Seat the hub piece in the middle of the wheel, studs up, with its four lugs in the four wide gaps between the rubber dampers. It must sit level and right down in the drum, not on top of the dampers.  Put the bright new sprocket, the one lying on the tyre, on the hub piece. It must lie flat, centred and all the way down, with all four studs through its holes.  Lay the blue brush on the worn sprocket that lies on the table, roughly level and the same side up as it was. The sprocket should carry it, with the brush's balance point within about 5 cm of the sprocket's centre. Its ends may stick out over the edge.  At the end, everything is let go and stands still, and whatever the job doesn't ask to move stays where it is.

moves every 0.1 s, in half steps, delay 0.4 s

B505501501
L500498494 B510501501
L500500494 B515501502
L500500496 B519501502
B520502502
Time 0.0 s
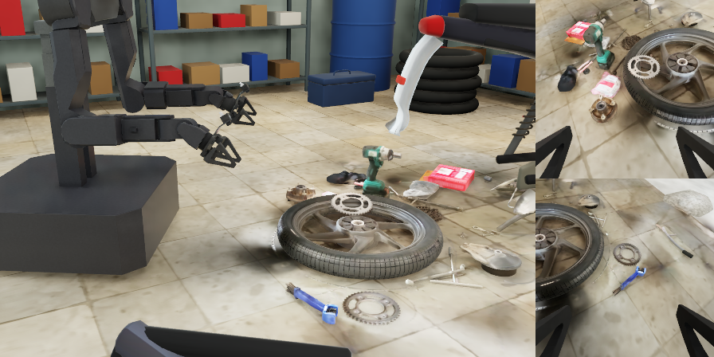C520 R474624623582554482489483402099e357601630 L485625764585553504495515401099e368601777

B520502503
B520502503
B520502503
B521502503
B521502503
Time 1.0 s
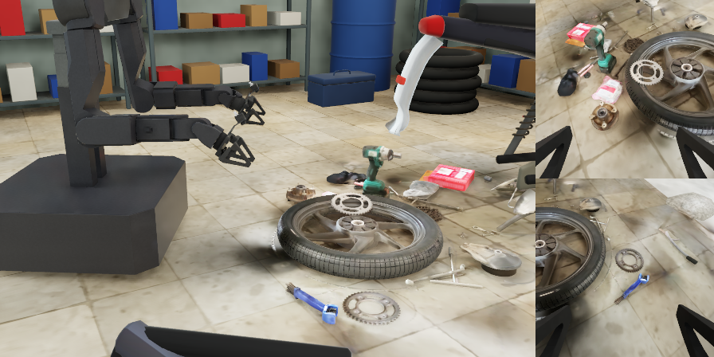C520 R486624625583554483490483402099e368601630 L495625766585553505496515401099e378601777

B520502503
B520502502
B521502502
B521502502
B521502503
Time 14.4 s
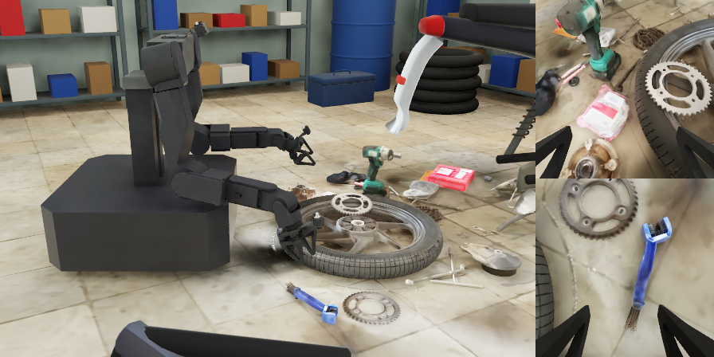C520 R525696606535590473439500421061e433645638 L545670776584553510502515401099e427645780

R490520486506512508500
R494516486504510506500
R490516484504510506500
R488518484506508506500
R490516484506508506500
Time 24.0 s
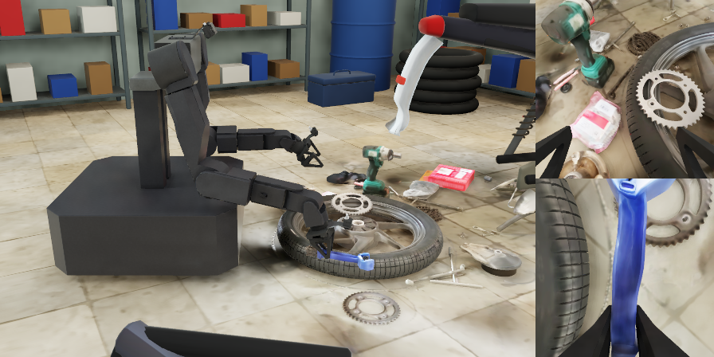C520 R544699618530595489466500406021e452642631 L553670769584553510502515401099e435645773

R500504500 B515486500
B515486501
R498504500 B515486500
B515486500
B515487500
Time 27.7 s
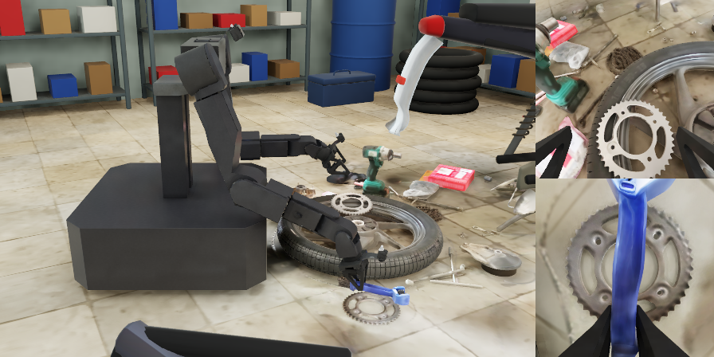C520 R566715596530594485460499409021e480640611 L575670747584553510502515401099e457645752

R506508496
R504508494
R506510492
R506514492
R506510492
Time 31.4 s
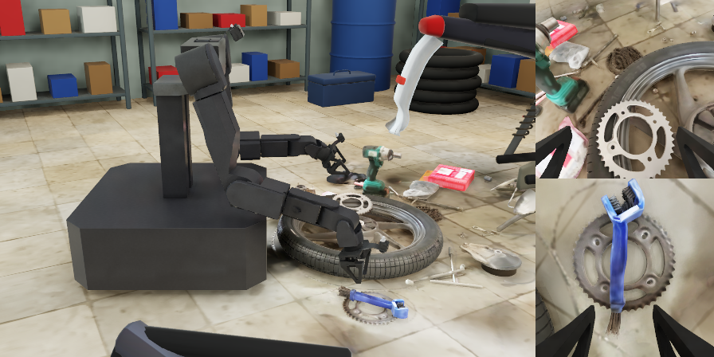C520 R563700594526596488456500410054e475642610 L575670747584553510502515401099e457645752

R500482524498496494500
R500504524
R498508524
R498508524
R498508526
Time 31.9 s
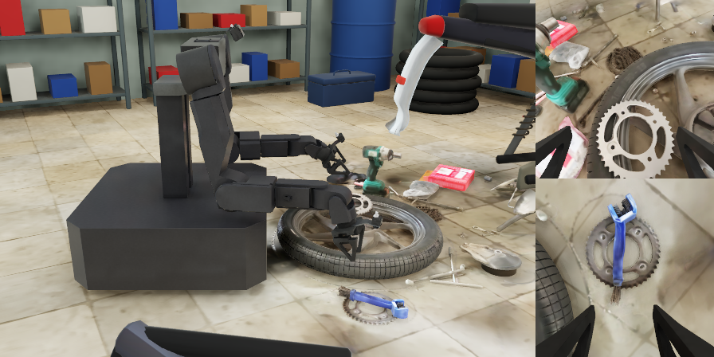C520 R560686596529595487457500410054e468644611 L575670747584553510502515401099e457645752

R496506518
R496504508
hold
hold
hold
hold
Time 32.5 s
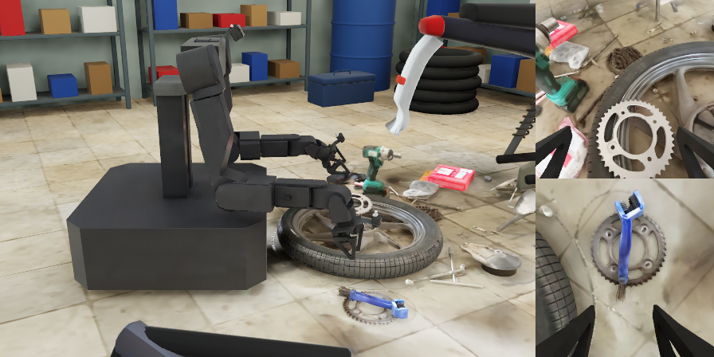C520 R559687599528595488458501409054e468644613 L575670747584553510502515401099e457645753

hold
L482510524500506508500
L464516548502514516500
L455516574506514518500
L451516578506512518493
L453514564504514518493
L453514562504514518500
L455514568504514518500
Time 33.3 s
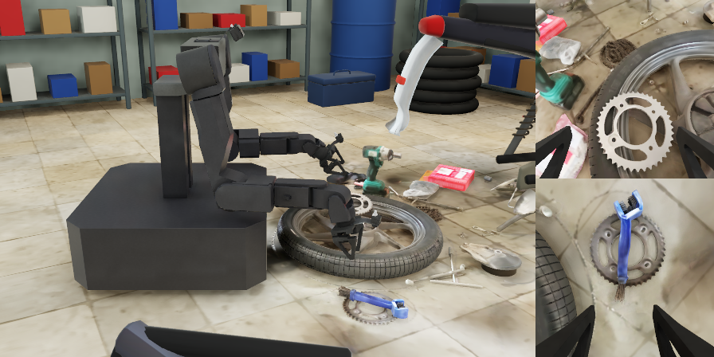C520 R559686598529595487458500409054e468645612 L571672754579561502492514401099e455643760

L453518566504514520500
L453522568506512522500
L449530568504512524493
L449530570502512522493
L449530574504512522500
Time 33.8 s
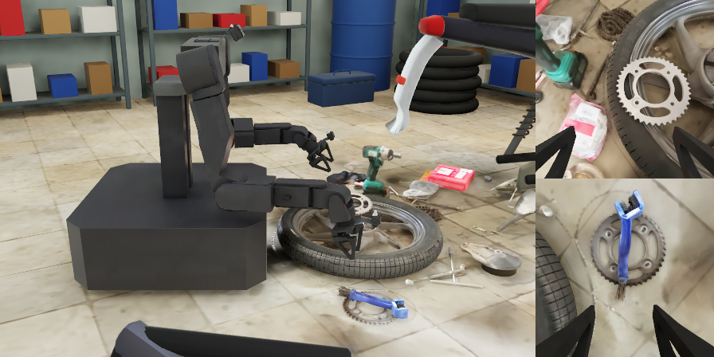C520 R559687599529595487458501409054e468645613 L560674767569572492474514404092e450635777

L447530574504512524500
L447530570502512524500
L447532570504512524500
L447534570504512524494
L449534566504514524493
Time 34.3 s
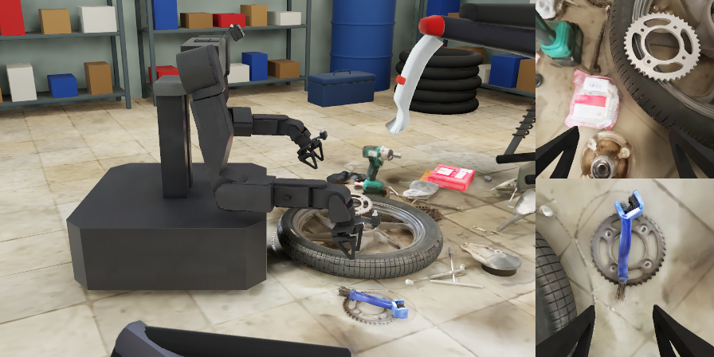C520 R559687599529595487458501409054e468645613 L549678782553583484459509409085e448625791

L455530562502512522500
L472540548502506516500
L488546534502502508500
L486550520500500508500
L490534510500500506500
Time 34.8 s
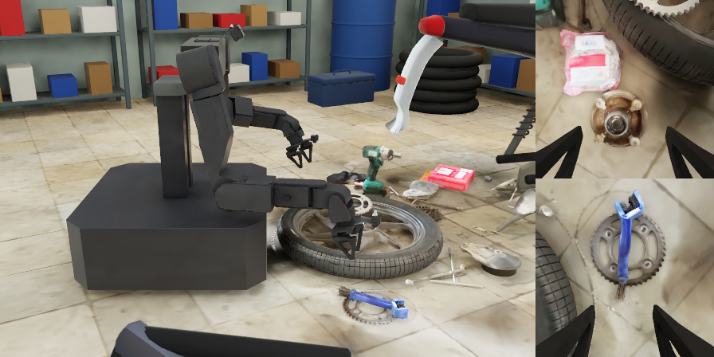C520 R559687599529595487458501409054e468645613 L536684797533592481445502417079e449616800

L498528504
L504528498
L502530498
L502528494
L502526488
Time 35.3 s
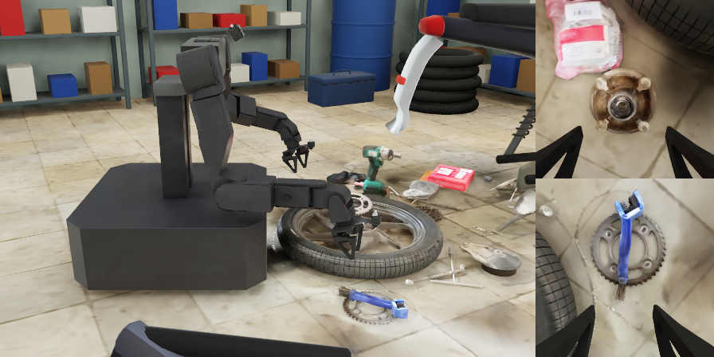C520 R559687599529595487458501409054e468645613 L534692802529594481443501418079e453613802

L502526488
L502526490
L504524490
L504520490
L504514488
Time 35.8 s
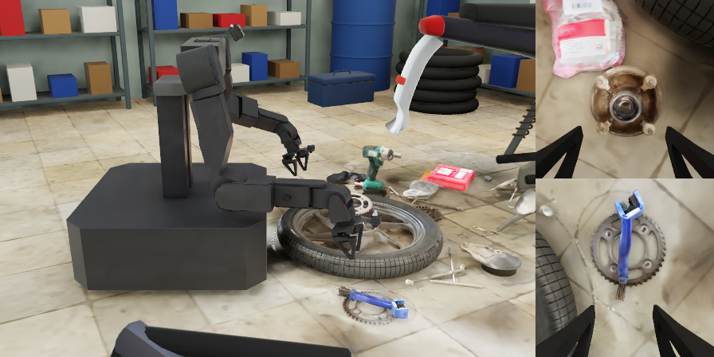C520 R559687599529595487458501409054e468645613 L533696803529594482443502418079e455614802

L502510490
L504510490
L504510488
L504510490
L502506490
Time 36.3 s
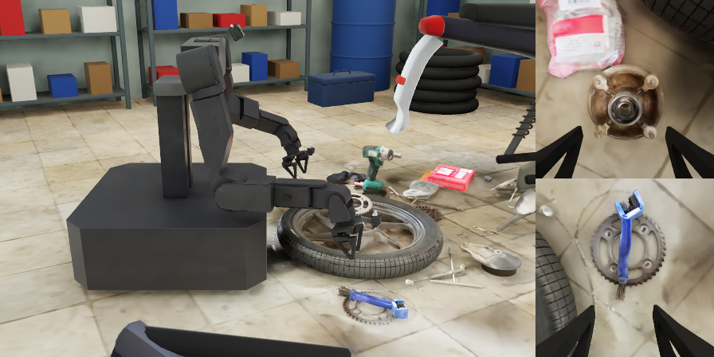C520 R559687599529595487458501409054e468645613 L533698803529594482443501418079e456614801

L500504496
hold
hold
L504518498
L506532498
L506542498
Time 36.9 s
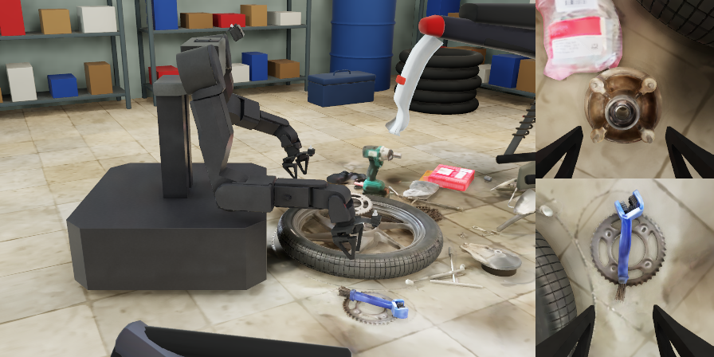C520 R559687599529595487458501409054e468645613 L534699802529594481443501418079e458615800

L502542500498498502500
L498528504
L496522504
L500522504
L502518500
L500516500
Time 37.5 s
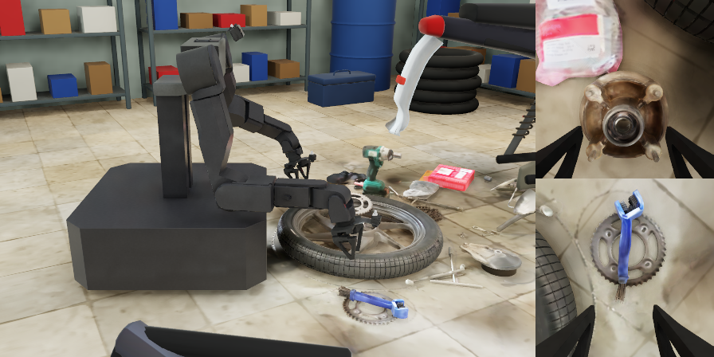C520 R559687599529595487458501409054e468645613 L535707801529594480443500418079e462616798

L498516502
L498516502
L498518500
L500518500
L498518502
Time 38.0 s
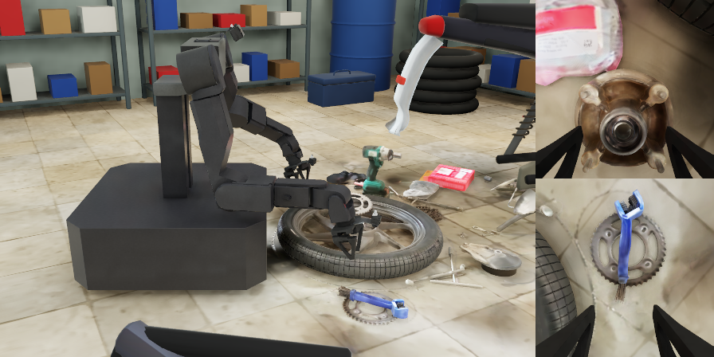C520 R559687599529595487458501409054e468645613 L535710802529594481443500418079e466617797

L498512502500498502460
L498506502500498502460
L502502502500500500460
L502502500500500500460
L500502502500500500460
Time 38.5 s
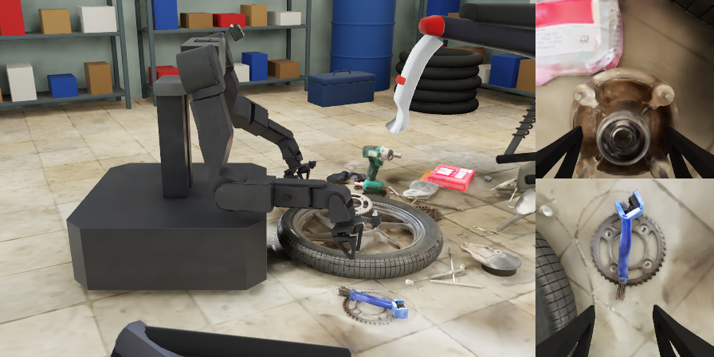C520 R559687599529595487458501409054e468645613 L535713802529594480443500418064e468617796

L500502500500500500460
hold
hold
hold
hold
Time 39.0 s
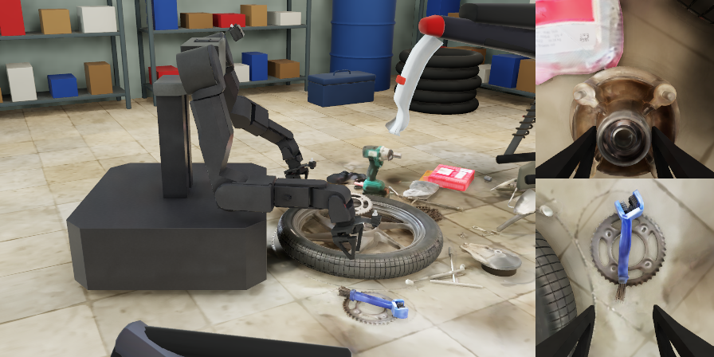C520 R559687599529595487458501409054e468645613 L535713802529594481444500417051e466617796

L500476498
L502448496
L512410484498504494490
L530372488502504490490
L552352482506504484490
L564354465506504482490
L558398444502496484490
L548438434502488486490
L539462420498484490490
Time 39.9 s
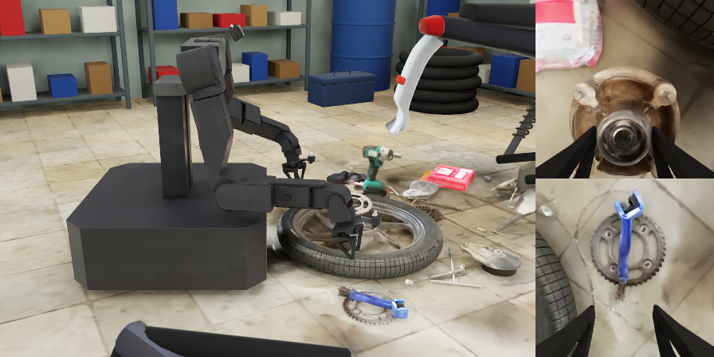C520 R559687599529595487458501409054e468645613 L533698796522596480446495416051e457619796

L528470434496494490490
L532472444498494490490
L538470454502486492490
L547470432500486490490
L548468436498492488490
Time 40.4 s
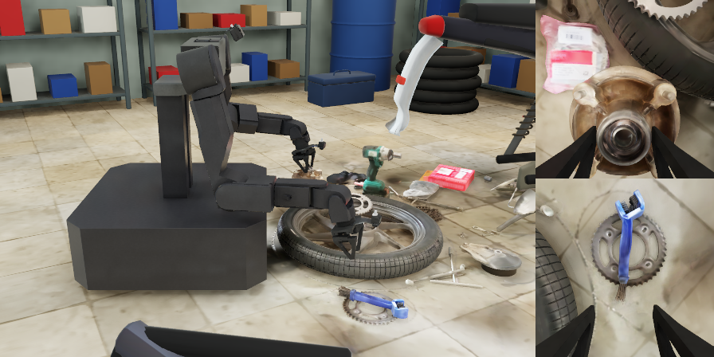C520 R559687599529595487458501409054e468645613 L541687781527595483454497411051e453625791

L550464440500492486490
L552462446502486488490
L554464430500486488490
L548464438498494488490
L546464438498494488490
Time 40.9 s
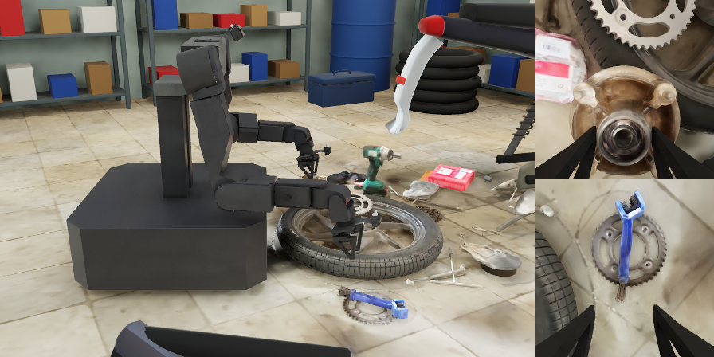C520 R559687599529595487458501409054e468645613 L546688769528595489468498405051e455633780

L548466446502486490490
L556464432500484488490
L550462436496492486490
L546464438496492488490e530510468
L546466446502486490490e534508464
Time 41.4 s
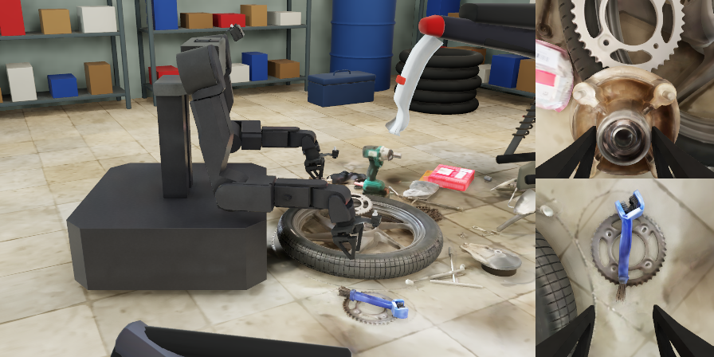C520 R559687599529595487458501409054e468645613 L551688757528596495482500402051e459639769

L552464436502486490490
L546466438496492490490
L542476436496492492490
L540482446502484494490
L546480436500482492490
